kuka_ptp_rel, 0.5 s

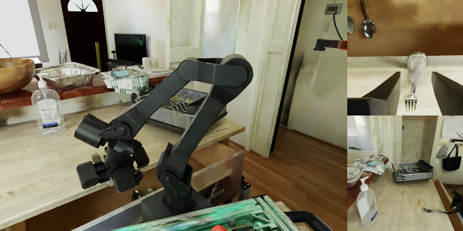R joints 44 63 19 -22 21 -140, 196 101 34, 53 1 -85, 1 100 1, 31. Camera -337 258 451, 75 -54 -39, -58 -81 0

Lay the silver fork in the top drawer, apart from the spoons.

PTP_REL {A1 -0.58, A2 1.35, A3 -0.70, A4 2.30, A5 -0.21, A6 -0.70}
GRIP(31.9)
